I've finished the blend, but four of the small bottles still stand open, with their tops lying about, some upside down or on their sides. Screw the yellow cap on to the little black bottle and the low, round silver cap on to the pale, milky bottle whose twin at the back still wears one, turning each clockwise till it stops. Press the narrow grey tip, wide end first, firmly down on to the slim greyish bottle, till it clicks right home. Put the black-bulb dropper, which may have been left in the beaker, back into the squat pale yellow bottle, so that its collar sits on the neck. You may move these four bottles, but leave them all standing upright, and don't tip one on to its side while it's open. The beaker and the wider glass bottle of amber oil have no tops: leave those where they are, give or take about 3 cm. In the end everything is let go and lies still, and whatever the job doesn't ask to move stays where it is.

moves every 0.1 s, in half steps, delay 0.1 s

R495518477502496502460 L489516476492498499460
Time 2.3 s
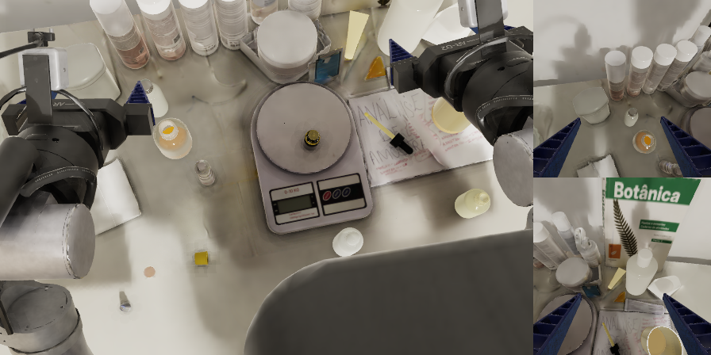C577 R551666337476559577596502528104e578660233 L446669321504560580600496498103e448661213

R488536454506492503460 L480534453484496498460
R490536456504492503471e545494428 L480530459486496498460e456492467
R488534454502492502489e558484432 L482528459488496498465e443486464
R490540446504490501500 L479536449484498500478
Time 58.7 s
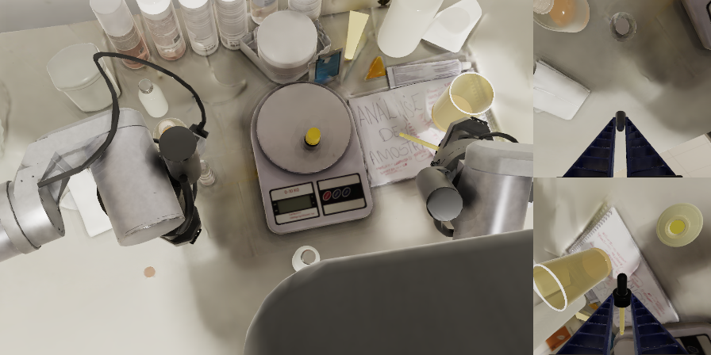C577 R566705308519589541466545417022e619625262 L463702281498600500588502453014e412622252

R526476488516480488490 L528476544
R523484479510482489490 L526476546502498498490
R521480479514482488490 L521482539
R527470478520476485490 L524484542e527480534
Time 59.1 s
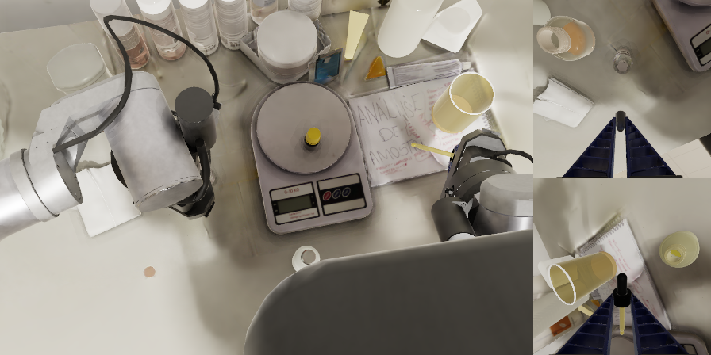C577 R570700306520582554481558420022e622623258 L468698288498600499589502454014e417621258

R524476473515476478490 L524486542e527478534
R517480480514482474490 L517492537
R508484487514484472490 L516498527500500498490
R508486487512484469490 L513500522
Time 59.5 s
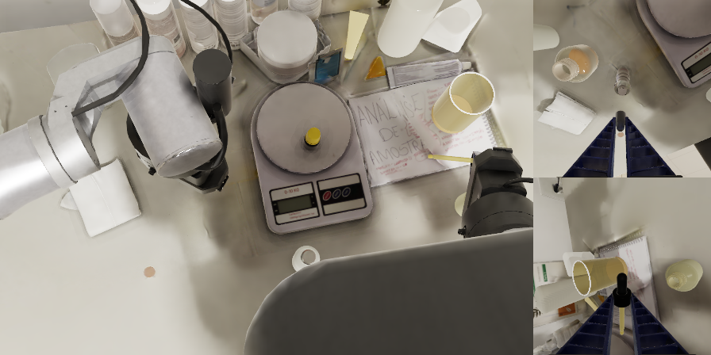C577 R575695302525570567506568427022e624624253 L472696296499600500589501454014e422618263

R510486489514484470490e488540472 L510500518
R509484491514484470490e489540462 L510500516
R512486486512488469490 L508500511498500498490
R510484489514486470490 L509500509e507488509
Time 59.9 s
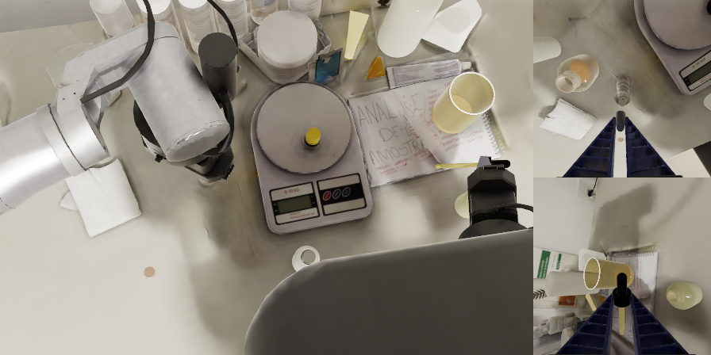C577 R577691300531555577530572437022e621631249 L473697299499600499589500454014e424618265

R508486489514484470490 L507498511e507486511
R510484489515486468490e497524453 L503498510
R510484489515486468490e500524443 L505500509
R514486488514488470490 L507502507
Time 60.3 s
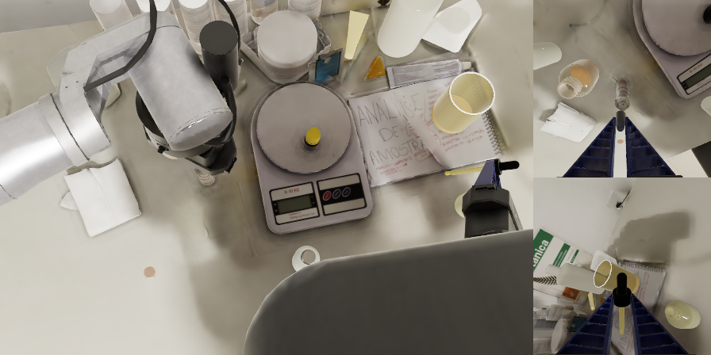C577 R578687298532538587553568450022e620635244 L475696301500600499589500454014e425617266

R507492495508492483490 L503502505
Re502502488
Re501502490
R501498504
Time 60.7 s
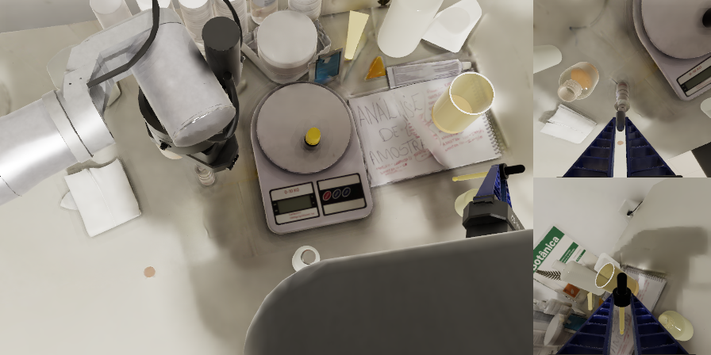C577 R579687297531533589560566454022e620636240 L475697301500600499589500454014e426617267

R501498504
R501498504
hold
hold
hold
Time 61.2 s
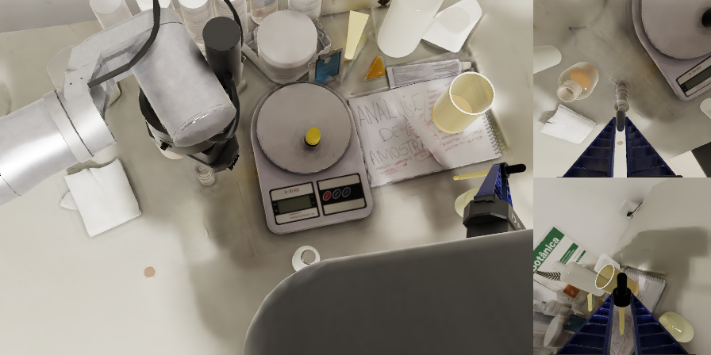C577 R579686297532533589560566455022e620636239 L475697301500600499589500454014e426617267

hold
R498498498504490488490
R499498494509478479490
R501502490510474475490e519486466
R504502488510474473490e520484458
R508502487510476475490
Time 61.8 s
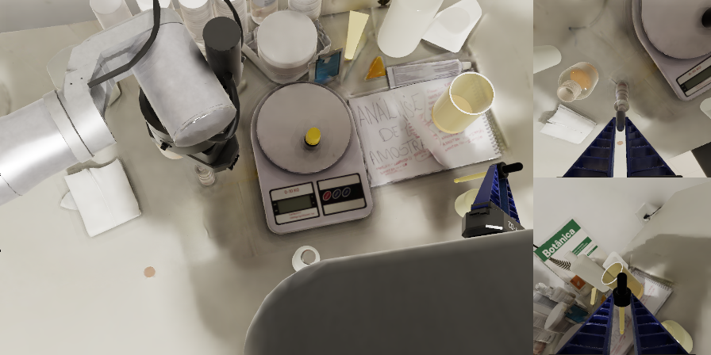C577 R578685296520521596576558472022e622634236 L475697301500600499589500454014e426617267

R505502491510476475490
R502502488510474473490
R501502490510474473490e516480474
R501502490510474473490e516480472
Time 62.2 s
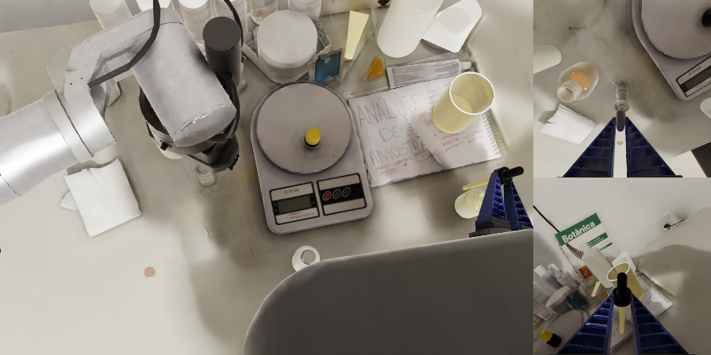C577 R577685295503510599589544492022e625631234 L475697301500600499589500454014e426617267

R507502491510476473490
R505500493510476475490
R501502490510474475490
R501502490510474473490
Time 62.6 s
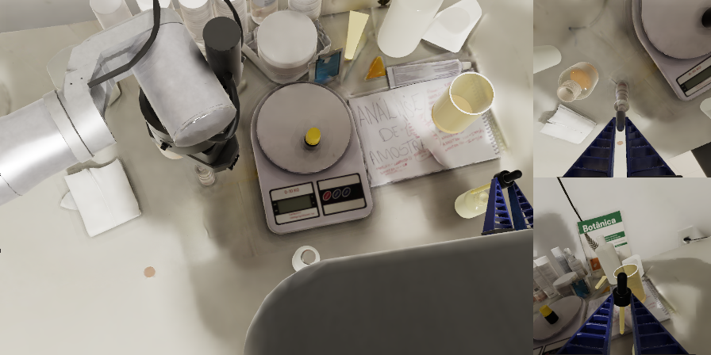C577 R578685293487503599596527512022e628627232 L475697301500600499589500454014e426617267

R501502490510474473490
R501502492510474475490
R501502494509476477490e510482499
R501502494509480481490e508486497
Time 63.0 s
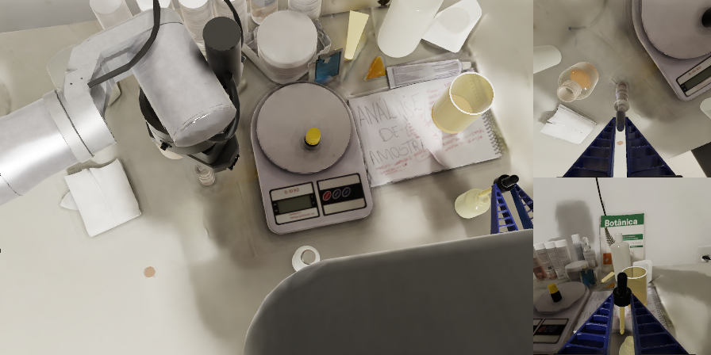C577 R578685292468499595595508532022e629624234 L475697301500600499589500454014e426617267

R505502495506486485490
R505502497503492490490
hold
hold
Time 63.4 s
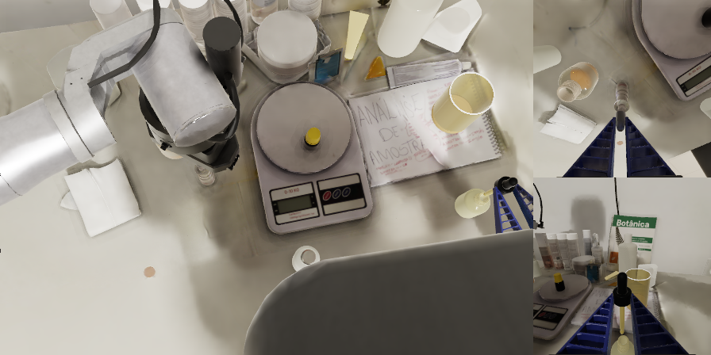C577 R578685291463498593593501537022e630622234 L475697301500600499589500454014e426617267

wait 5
R500504500 L501506496
R502508500 L501512494
R500508500 L501510494
R500506500 L501508496
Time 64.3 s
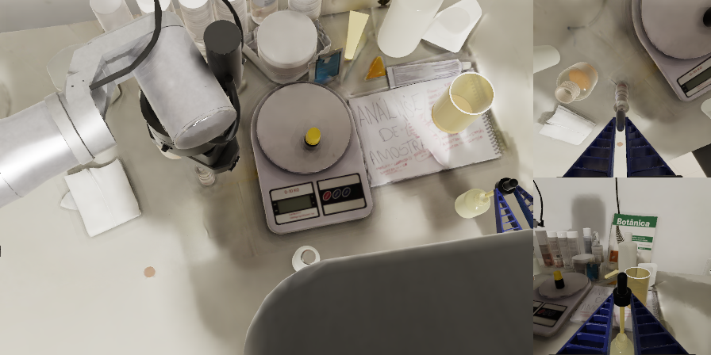C577 R579686291462499593593500538022e630623234 L475698301500600499589500454014e426617267

R500508500 L500510498
R498508500 L498512498
R498508500 L498512498
R498508500 L498512498
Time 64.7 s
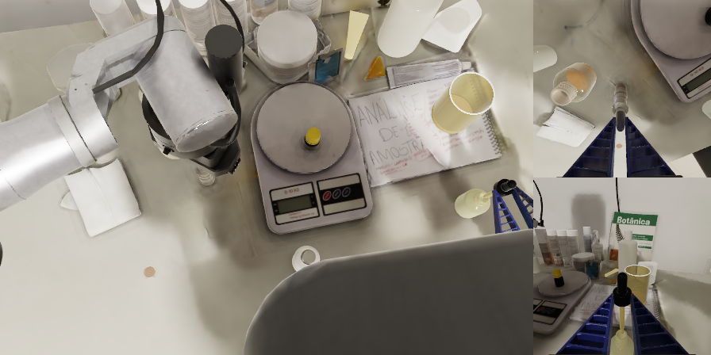C577 R579688291462499593593500538022e629624233 L475700301500600499589500454014e427618266

R498508500 L498512498
R498504500 L498508498
L498504498
hold
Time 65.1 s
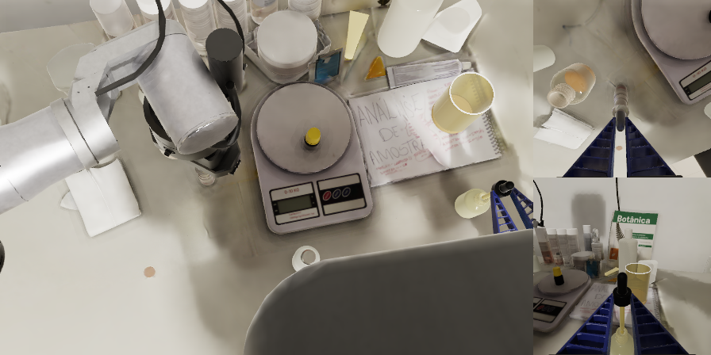C577 R579689291462499593593500538022e628627233 L475701301500600499589500454014e427619266

hold
R500522500504500503490 L500506500
R500542498509500505490 L500508500
R502532500508500501490 L500506498
R504524501506500499490 L498506498
R504526501508500503490 L498508498
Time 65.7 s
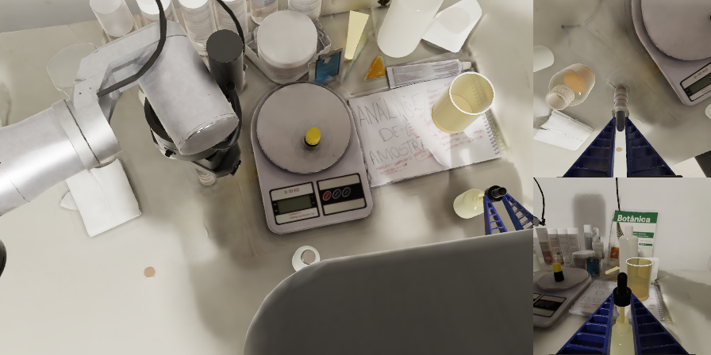C577 R579696290462493592593501538022e623634232 L475702301500600500589500454014e427619266

R500520500 L498508498
R501514504504502499490 L498510498
R501516504 L498512498
R501512504e488514484 L499512496
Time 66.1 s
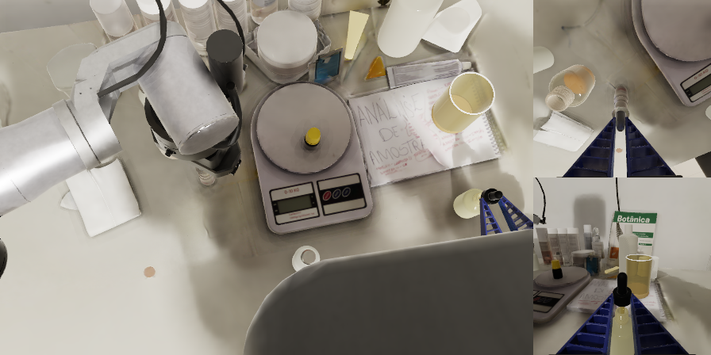C577 R578700290463490592593501538022e620638230 L475703301500600500589500454014e427619266

R503508505e492508485 L499508496
R503510505 L499506496
R500508502 L499506496
R500508502 L499506496
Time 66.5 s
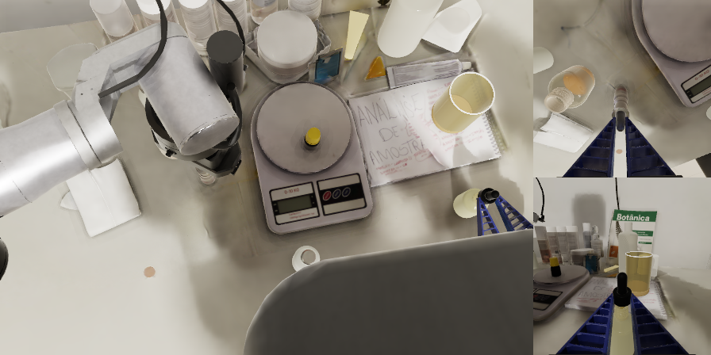C577 R579701291463490592593500538022e618640229 L475703301500600500589500454014e427620266

R499508504 L499506496
R499508506 L499506496
R501508506 L499506496
R501508504496500497490 L499506496
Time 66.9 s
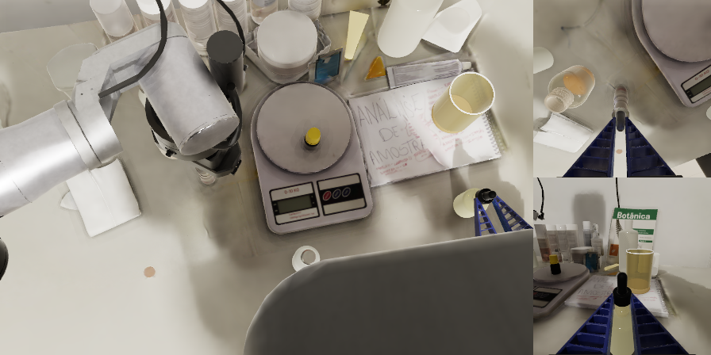C577 R578703291463490592593501538022e617641228 L475703301500600500589500454014e427620266

R501506504489500494490e523478495 L499506496
R502502502490500497490e519480493 L499506496
L499506496
L499506496
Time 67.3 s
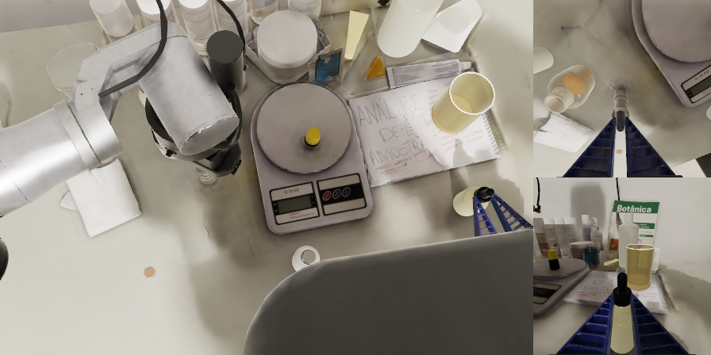C577 R578704292462495592593501538022e619639228 L475703301500600500589500454014e427620266

L499506496
L497506495
L497506495
L499506496
L499506496
L499510496
L499512496
L497512495
L497510493
L497510493
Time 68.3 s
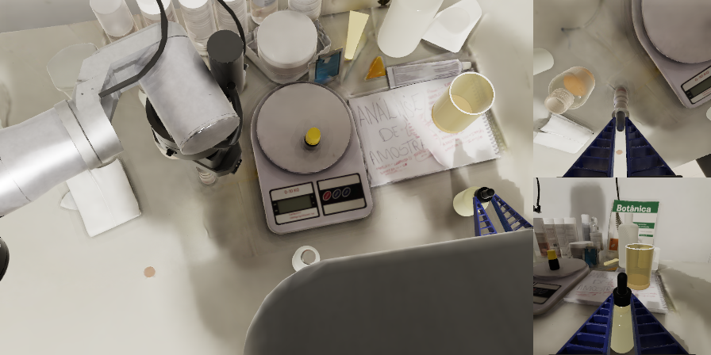C577 R578704292462496593593501538022e619639228 L476703302500600500589500454014e427620266

L497510493
L497510493
L497510493
L497510493
L497510493
R500500500500500500517 L497506493498500500517
R500500500500500500517 L497502493498500500517
R509496481500500500513 L499472496498500500513
R515492466 L501444504
R510496469 L505450511
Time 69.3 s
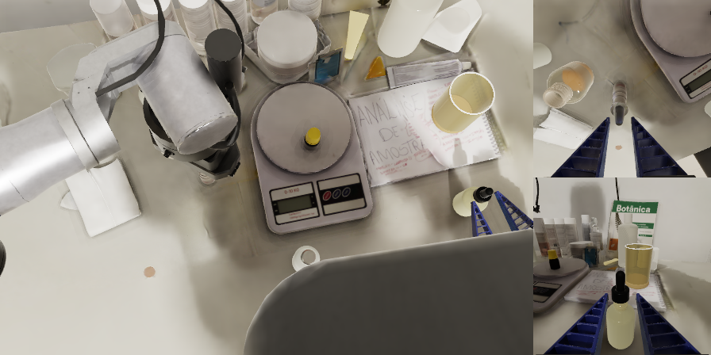C577 R580703288463496593593501537037e621637227 L476698301500600498589499453029e426618267

R507468477 L501436504
R509436477 L500408502
R504456484 L503434508
R497486493 L503480505
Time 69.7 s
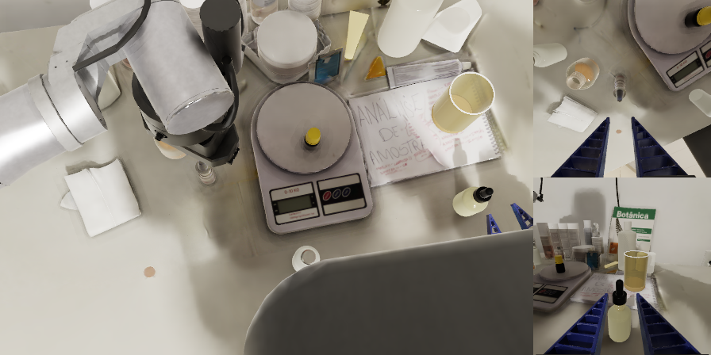C577 R582696284462496593593500538037e624632225 L476685302501600499588499453029e425612268

R496498499 L498498498
hold
hold
hold
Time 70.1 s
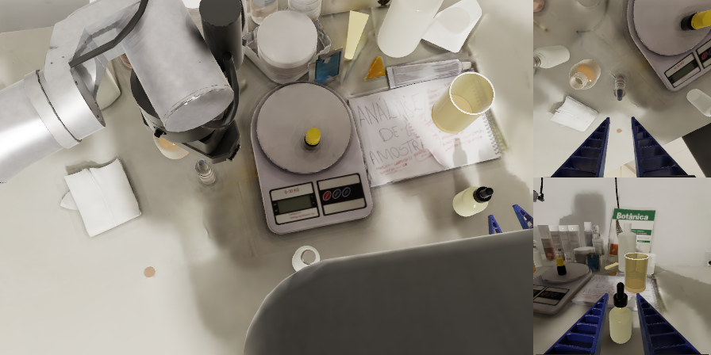C577 R582696284462496593593501538037e625631225 L476685301501600499588499453029e425611268

hold
hold
hold
hold
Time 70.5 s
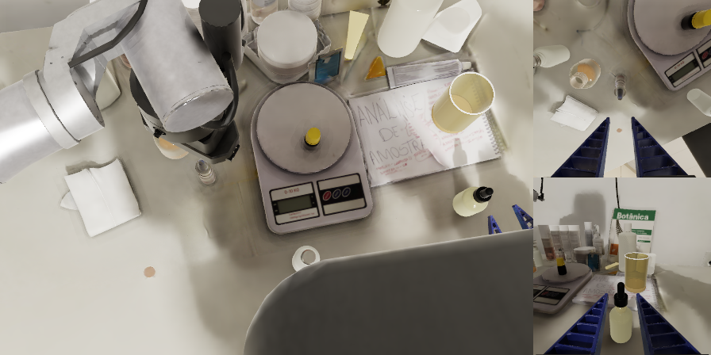C577 R582696284462496593593501538037e625631225 L476685301501600499588499453029e425611268

hold
hold
hold
hold
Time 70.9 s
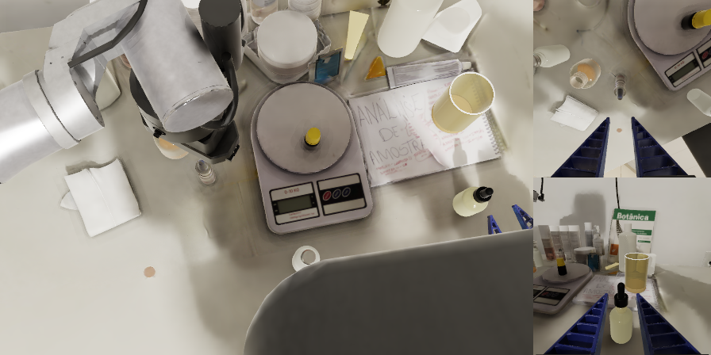C577 R582696284462496593593501538037e625631225 L476685301500600499588499453029e425611268

hold
hold
hold
hold
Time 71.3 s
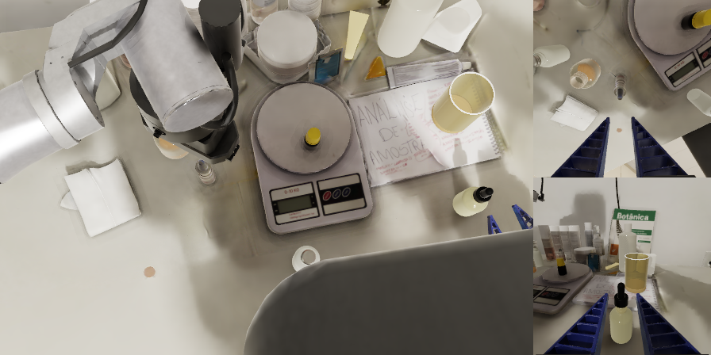C577 R582696284462496593593501538037e625631225 L476685301500600499588499453029e425611268

done
